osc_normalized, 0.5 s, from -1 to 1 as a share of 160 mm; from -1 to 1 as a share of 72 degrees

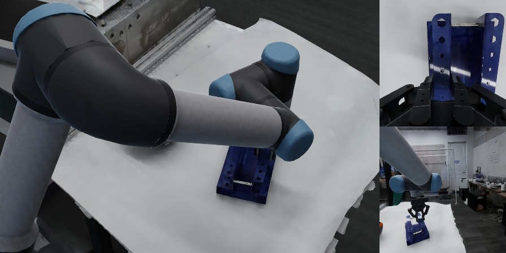R 642 -26 83, -1 0 -100, -44 90 0, 24. Camera -60 -436 999, 50 47 -72, 68 -73 0

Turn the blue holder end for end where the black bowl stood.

[0.008, 0.003, 0.091, 0.000, -0.004, -0.002, -0.01]
